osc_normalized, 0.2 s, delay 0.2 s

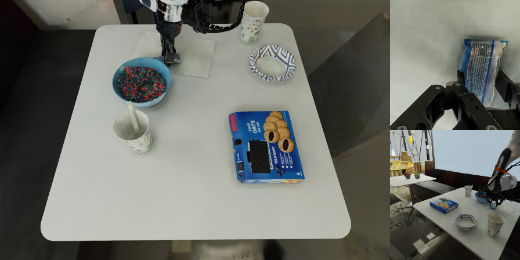R 457 -278 17, 2 -20 -98, 100 9 0, 44. Camera 1027 -247 580, -45 5 -89, 13 99 0

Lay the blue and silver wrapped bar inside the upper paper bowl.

[-0.003, 0.046, 0.142, 0.000, -0.004, 0.008, 0.26]
